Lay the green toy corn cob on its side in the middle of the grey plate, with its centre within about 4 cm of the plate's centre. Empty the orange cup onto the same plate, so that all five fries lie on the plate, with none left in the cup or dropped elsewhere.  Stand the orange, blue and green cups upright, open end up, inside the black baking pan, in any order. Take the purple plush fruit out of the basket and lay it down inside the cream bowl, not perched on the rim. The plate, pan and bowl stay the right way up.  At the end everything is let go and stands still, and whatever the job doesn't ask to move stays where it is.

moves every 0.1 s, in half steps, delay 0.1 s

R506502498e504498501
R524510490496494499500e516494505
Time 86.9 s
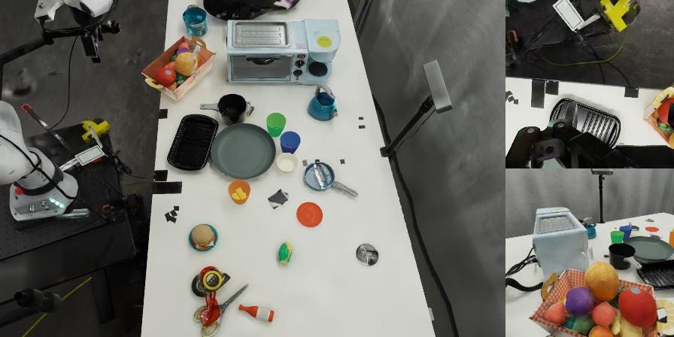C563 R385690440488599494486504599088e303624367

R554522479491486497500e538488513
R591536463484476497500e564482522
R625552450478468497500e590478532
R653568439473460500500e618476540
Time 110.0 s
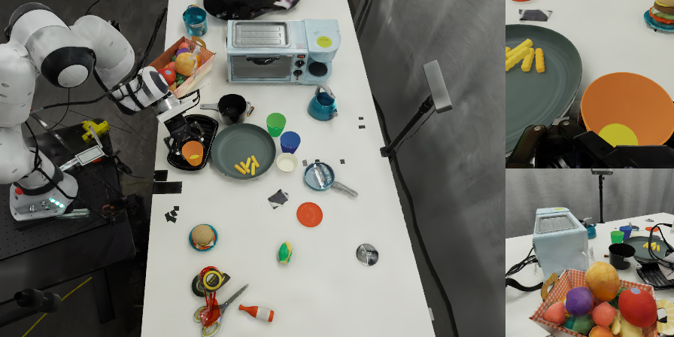C563 R446786408551550430419500441085e380648404

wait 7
R490474514
R481452527
R477424533
R470402532
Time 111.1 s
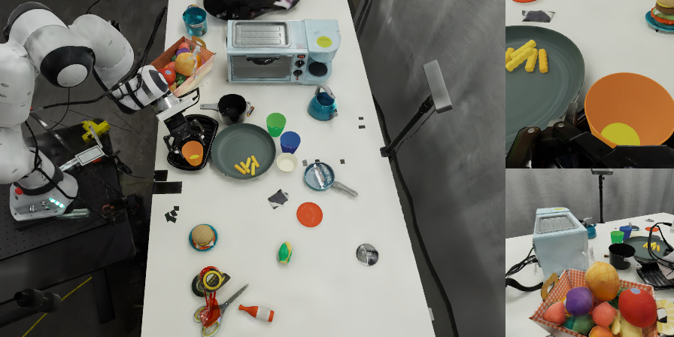C563 R446784410552550431419502441088e379647404

R477398520503510503500
R486402509506516505500
R503426501514526504500
R515450500518534505500
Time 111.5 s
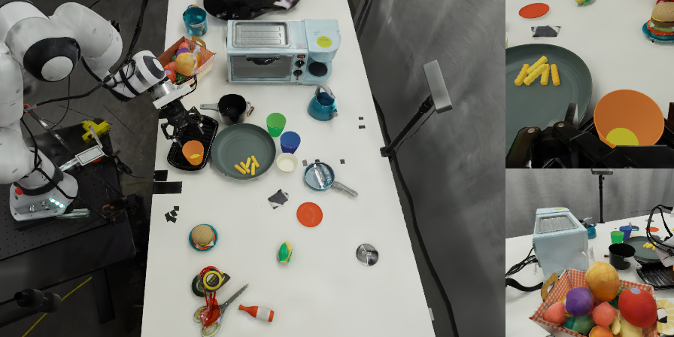C563 R445771414550551430417505444088e374641402

R526474502525542505500
R536492507528546508500
R540502513530548507500
R543510518532548509500
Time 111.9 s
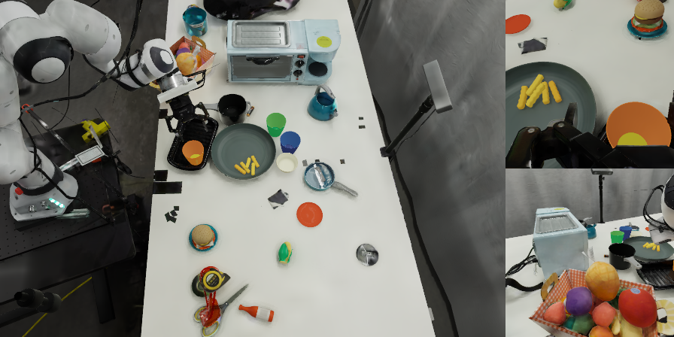C563 R450765413537558428408512462088e373639398

R545516522534548508500
R547520523534546508500
R548522527536546507500
R551522528535546506500
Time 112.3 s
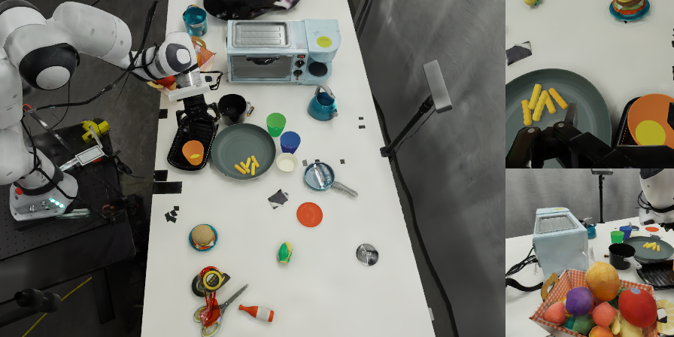C563 R456764414520569430402516487088e377641396

R551520530535548506500
R551518530537548505500
R552518532537548503500
R552516532537548503500
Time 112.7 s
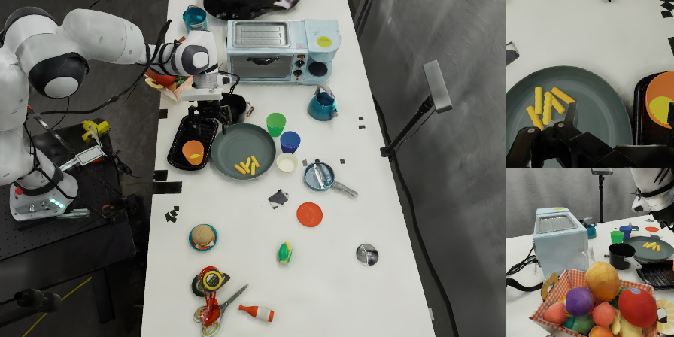C563 R463765415505579439402515512088e382645394

R552516532537550503500
R553516534536550501500
R555516533536550501500
R555514533536550501500
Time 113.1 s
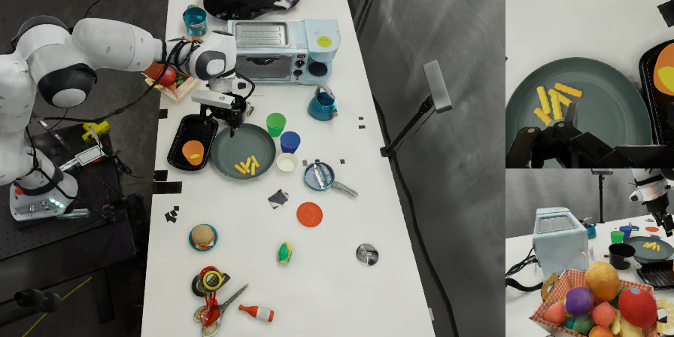C563 R470765417492588453408512537088e387648391

R555514535535550499500
R557512534533550498500
R558514536531548490500
R558516538527548485500
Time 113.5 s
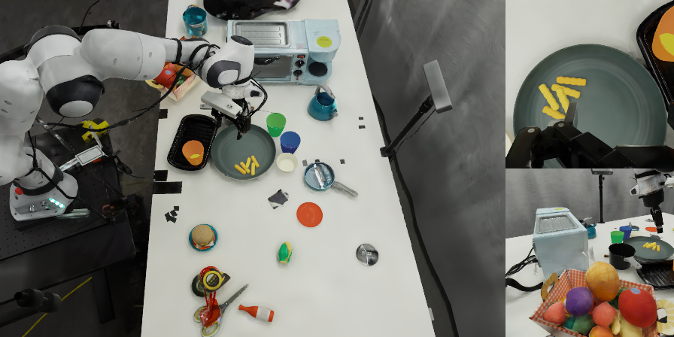C563 R477765418485594468419507559088e391652388

R558516536522548478500
R555516535517548474500
R556514532516548472500
R553514529514548470500
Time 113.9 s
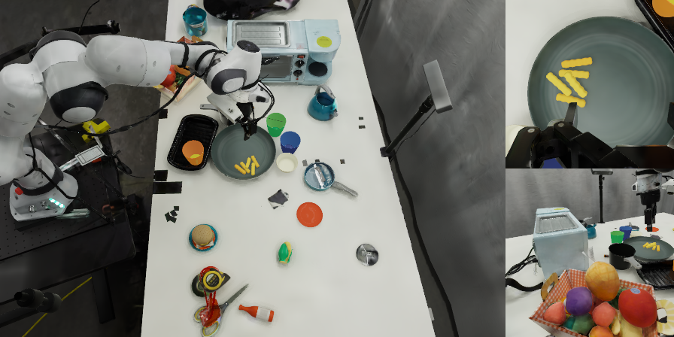C563 R486767421490597479436510576088e393654386

R550514526514548470500
R548514525511548469500
R545514523511546469500
R545514523511546469500
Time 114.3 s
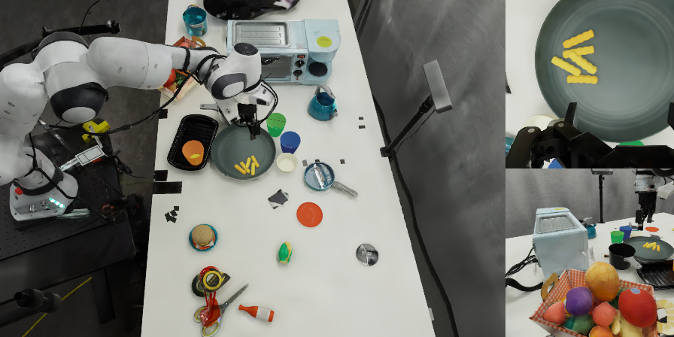C563 R495768423502599485457515589088e393655387

R546512519509546468500
R547512517509546468500
R549512516507546468500
R550512513506544467500
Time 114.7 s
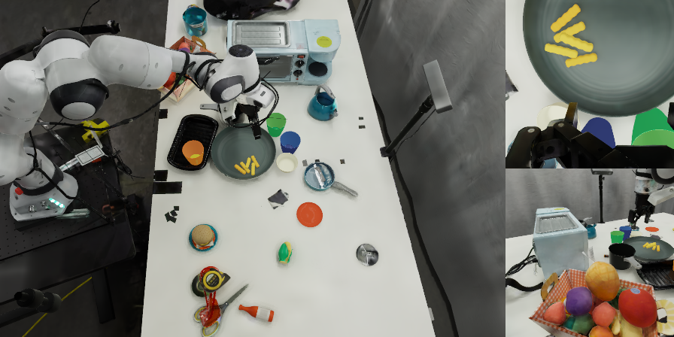C563 R502769426515598488482515597088e393655389

R552512513506544467500
R552514513506544467500
R552514513506544467500
R555512514506544467500
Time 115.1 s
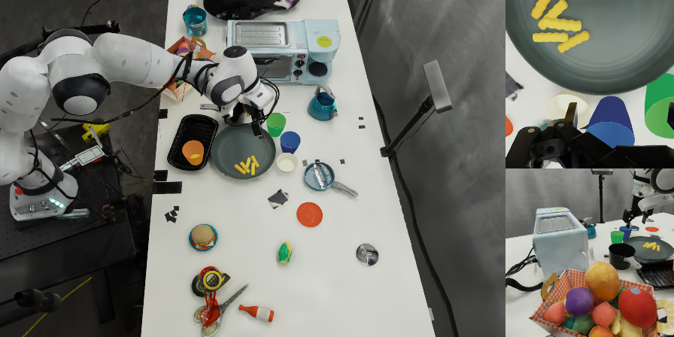C563 R509770427527595486507513599088e393657393

R557512513506542467500
R555510514505538471500
R550510513504532473500
R540508513503520482500
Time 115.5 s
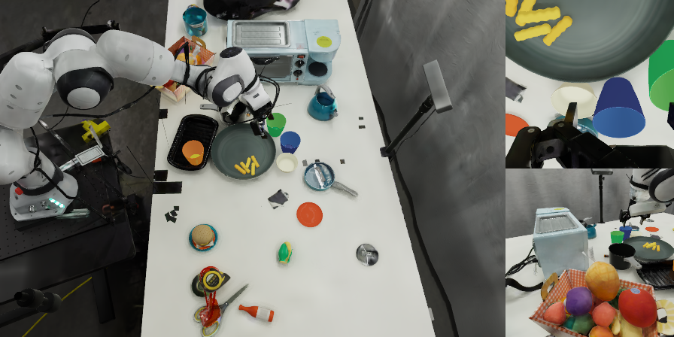C563 R515771428537591481529508595088e393660398

R535506512501516485500
R535506510501514485500
R537504509501516485500
R535506510501516483500
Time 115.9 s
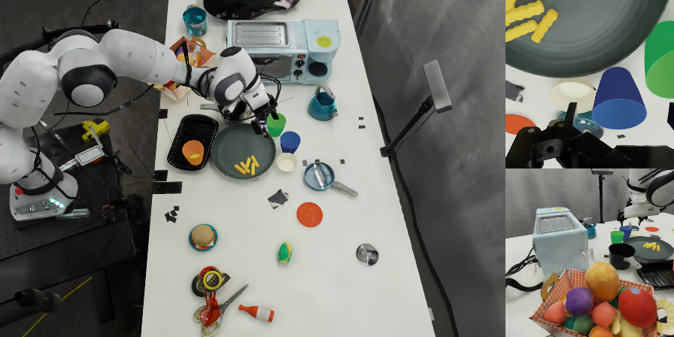C563 R518772429542588478539504592088e393663401

R535508512501516483500
R529508512502512487500
R522508510501506491500
R517506507500502494500
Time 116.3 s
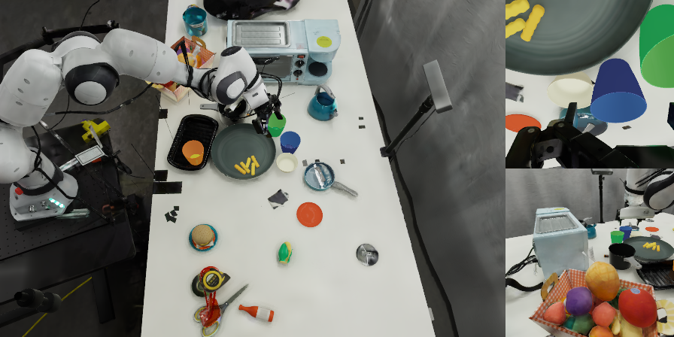C563 R521772429545586476546501589088e394666404

R516504505
R514504506
R513504507
R511504507
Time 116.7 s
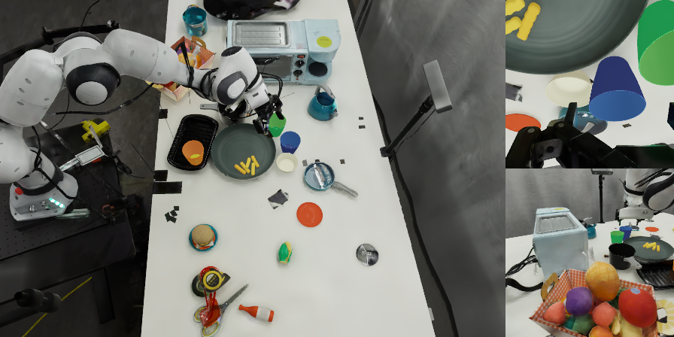C563 R522772429545586475547500588088e394666404

R506504505
R503502503
hold
hold
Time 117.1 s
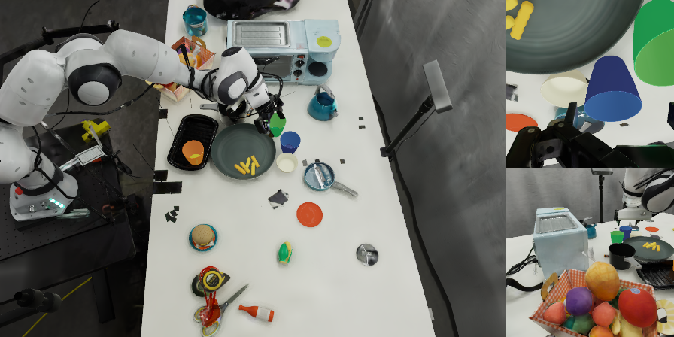C563 R523773430547585475547500589088e394668405

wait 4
R515520489
R533538479501500504500
R548554472
R552560473504500505500
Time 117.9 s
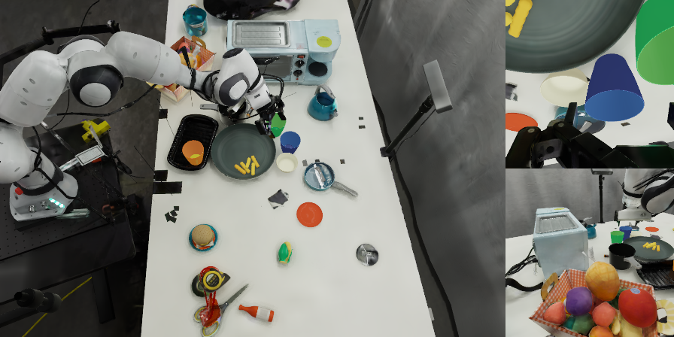C563 R525774429547585475547500588088e395670405

R548556480504498507500
R534540494506498506500
R529532499506498506500
R523526501504498507500
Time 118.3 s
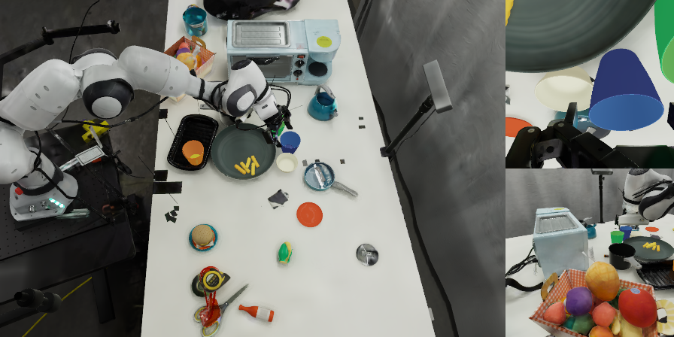C563 R531781424547584474547500588088e400679403

R520524502505498509500
R516524499505500509500
R513522496505500509500
R511522496503500510500
